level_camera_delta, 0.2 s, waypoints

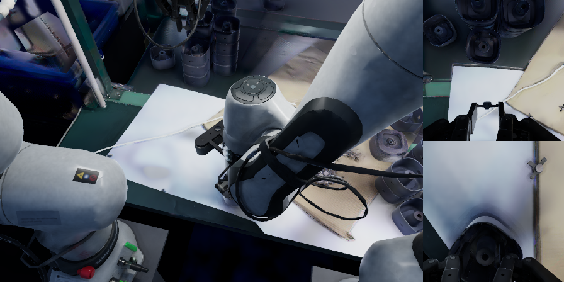R 64 693 329, 0 100 1, 75 -1 66, 43. L -64 472 660, 5 100 -1, 97 -5 -24, 32. Camera 725, 0 83 56, 100 0 0

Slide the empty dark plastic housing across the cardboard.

R499500500500501500459 L500500500500500500468
